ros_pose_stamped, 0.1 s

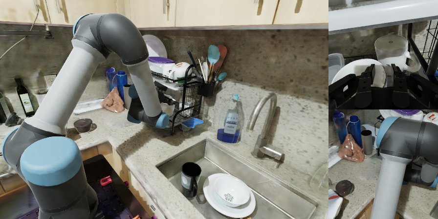R 658 243 328, 91 -2 -42, -7 -99 -12, 30. Camera -14 -401 700, 62 66 -42, 73 -68 3
pose: {position: {x: 0.6582, y: 0.2428, z: 0.3278}, orientation: {x: -0.839, y: 0.062, z: -0.540, w: 0.031}}
gripper: {position: 0.0302}

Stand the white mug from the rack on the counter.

pose: {position: {x: 0.6627, y: 0.2415, z: 0.3136}, orientation: {x: -0.840, y: 0.063, z: -0.538, w: 0.032}}
gripper: {position: 0.0003}
